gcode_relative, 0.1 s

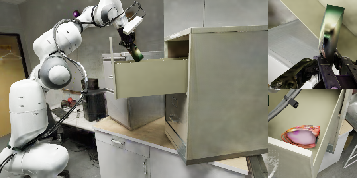R 641 -34 701, 62 6 -78, -77 25 -59, 20. Camera -170 -598 659, 80 55 -23, 56 -83 -5

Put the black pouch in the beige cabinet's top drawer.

G91 G1 X-5.4 Y-0.3 Z-10.1 A1.1 B2.2 C2.1 S0.4
